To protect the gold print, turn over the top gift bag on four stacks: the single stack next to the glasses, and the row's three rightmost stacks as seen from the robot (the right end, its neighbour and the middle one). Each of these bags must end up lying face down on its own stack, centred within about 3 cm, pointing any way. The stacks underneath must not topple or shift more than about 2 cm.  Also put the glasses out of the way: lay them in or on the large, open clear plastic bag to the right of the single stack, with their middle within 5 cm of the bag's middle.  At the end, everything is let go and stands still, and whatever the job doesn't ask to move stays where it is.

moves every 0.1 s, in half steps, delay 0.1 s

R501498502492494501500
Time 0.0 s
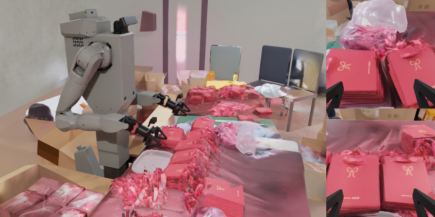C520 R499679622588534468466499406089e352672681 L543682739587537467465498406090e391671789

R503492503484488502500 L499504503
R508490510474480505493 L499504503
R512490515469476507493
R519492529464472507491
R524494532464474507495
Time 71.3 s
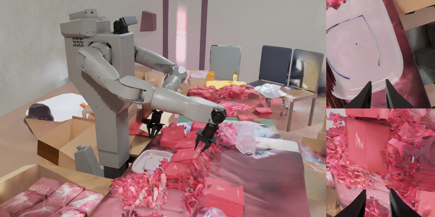C520 R541673585460591512587542472030e458599588 L480693660478594473421499561018e523628779

hold
hold
hold
hold
hold
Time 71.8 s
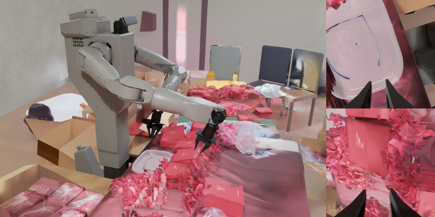C520 R541673585460591512586542472030e458599588 L480693660478594473421499561018e523628779

hold
hold
hold
hold
hold
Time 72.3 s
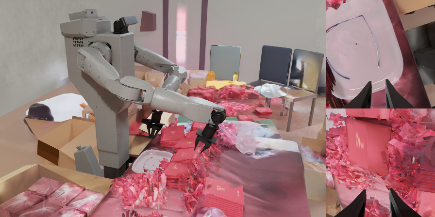C520 R541673585460591512586542472030e458599588 L480693660478594473421499561018e523628779

done
